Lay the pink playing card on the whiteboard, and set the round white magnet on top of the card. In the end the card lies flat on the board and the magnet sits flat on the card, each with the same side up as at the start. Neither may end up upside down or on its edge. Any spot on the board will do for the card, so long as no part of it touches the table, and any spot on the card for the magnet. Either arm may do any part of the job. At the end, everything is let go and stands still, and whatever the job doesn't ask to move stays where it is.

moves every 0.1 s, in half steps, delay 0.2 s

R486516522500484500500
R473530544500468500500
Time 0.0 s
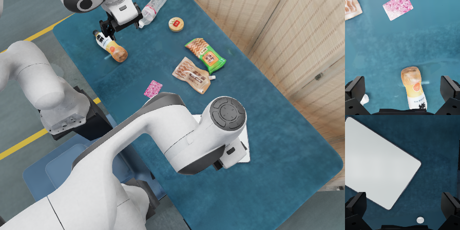C574 R523695282500600499417500444085e426613214 L455696384500600502416501446085e355613317

R461546565500454500500
R451560577500448502500
R460554560499460504500
R462556561499462506500
R461556563501458506500
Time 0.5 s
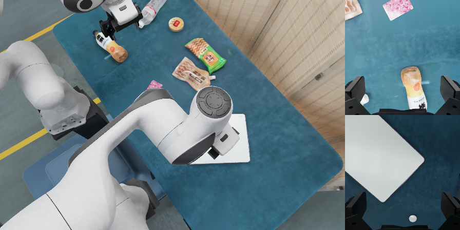C574 R519699289503600499431501428085e428612212 L455696384500600502416501446085e355613317

R469548552501466506500
R464552559501462506500
R459556564499458504500
R465548553501466504500
R460552558499464506500
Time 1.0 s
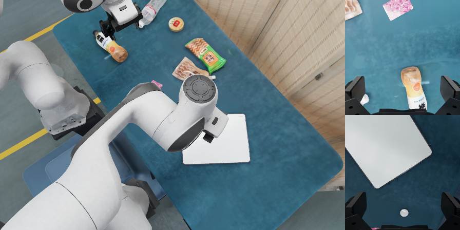C574 R513706299503600499449501414085e434610214 L455696384500600502416501446085e355613317

R457556562499458506500
R465548551499466506500
R462554559499462506500
R459556564499458506500
R467546553501466506500
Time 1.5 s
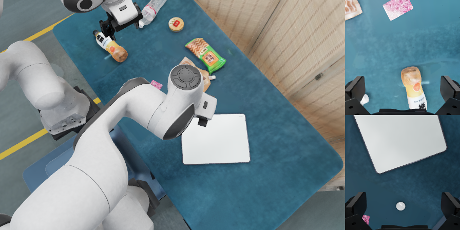C574 R507712309503600499471500404085e440608218 L455696384500600502416501446085e355613317

R462550561499464506500
R461552567499458506500
R466542557499466506500
R463548565499464506500
R460552570499460506500
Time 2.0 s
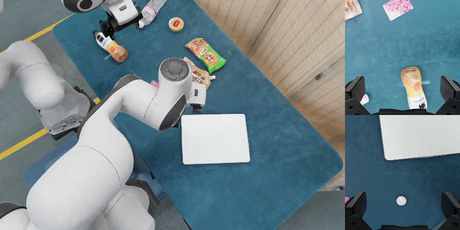C574 R501720318503600500494500400085e446606224 L455696384500600502416501446085e355613317

R468544560499466506500
R463550565497462508500
R460554569497458506500
R468544560497466506500
R463550565497464506500
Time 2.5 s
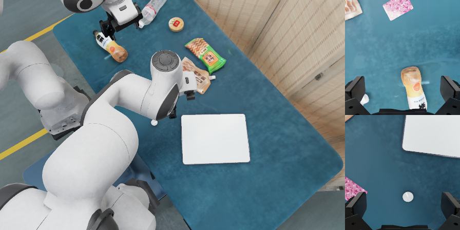C574 R495726328503600500517500401085e451605233 L455696384500600502416501446085e355613317

R462554569497458506500
R470546558497466504500
R468554560497462504500
R467562564498458502500
R475552553498464502500
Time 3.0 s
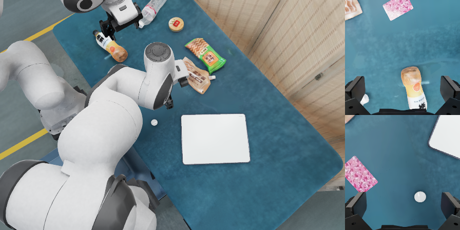C574 R488733338501600501539500408085e457605244 L455696384500600502416501446085e355613317

R473562554498462502500
R474570559498456500500
R480560547498464500500
R478572549496460499500
R475580551496456499500
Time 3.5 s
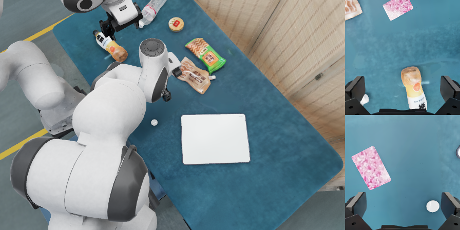C574 R484740346500600501557501418085e460607254 L455696384500600502416501446085e355613317

R481566543498464502500
R479576543498462502500
R481584541498456502500
R486572534498464500500
R485576532498472500500
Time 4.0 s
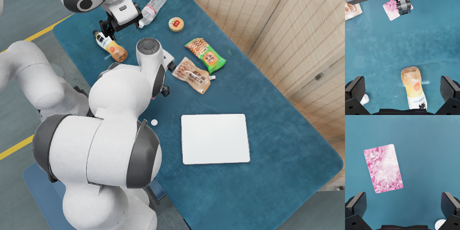C574 R479751353500600500576500435085e465612266 L455696384500600502416501446085e355613317

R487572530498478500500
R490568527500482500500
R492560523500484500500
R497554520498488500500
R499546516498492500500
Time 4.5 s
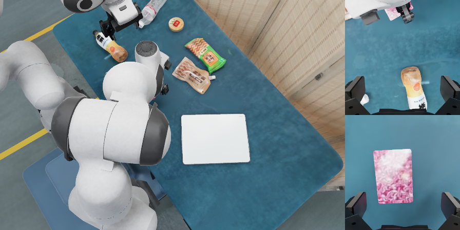C574 R476762357500600500585500447085e469617276 L455696384500600502416501446085e355613317

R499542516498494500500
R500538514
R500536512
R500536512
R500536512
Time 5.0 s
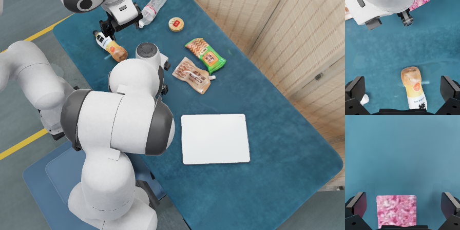C574 R475767359499600499586501449085e471620281 L455696384500600502416501446085e355613317

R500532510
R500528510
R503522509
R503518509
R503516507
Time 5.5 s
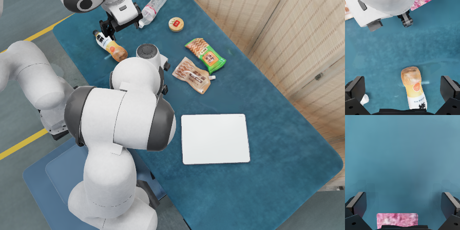C574 R475770359499600499586501450085e472622283 L455696384500600502416501446085e355613317

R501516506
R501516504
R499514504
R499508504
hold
